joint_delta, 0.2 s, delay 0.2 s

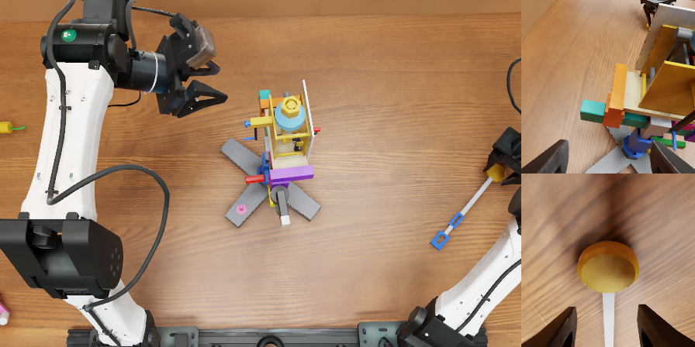R joints -35 134 107 -78 -2 12, 324 -470 37, -16 16 -97, -71 -71 0, 41. L joints -2 108 110 -74 55 62, 394 98 300, 14 -82 -55, -97 -23 10, 54. Camera 21 36 913, 34 -1 -94, -2 -100 0

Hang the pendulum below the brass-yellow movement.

R503493453528500502499 L500500500500500500499
